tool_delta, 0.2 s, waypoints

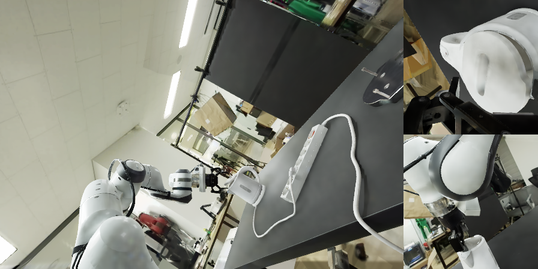R 121 111 1209, 51 86 7, -86 50 10, 88. Camera 315, 23 -13 96, 50 86 0

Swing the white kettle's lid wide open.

R499498502500500500501
